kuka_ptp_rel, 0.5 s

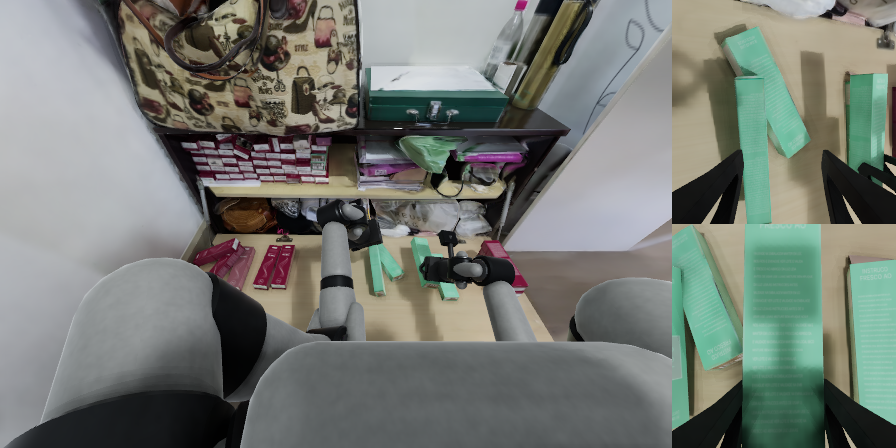R joints 22 19 8 -126 28 66 2, 468 -224 101, 56 16 -81, -1 -98 -20, 46. L joints 10 -25 -8 -104 8 82 5, 532 -50 157, 35 -49 -80, -6 -86 50, 50. Torso joints 11. Base. Camera 65 61 718, 70 0 -72, 0 -100 0

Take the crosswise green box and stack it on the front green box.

R: PTP_REL {A1 -1.00, A2 -1.72, A3 -3.00, A4 -0.42, A5 -10.19, A6 3.85, A7 0.12}
R: GRIP(40.7)
L: PTP_REL {A1 0.66, A2 -1.83, A3 -1.13, A4 2.48, A5 -3.48, A6 0.18, A7 5.19}
L: GRIP(52.0)
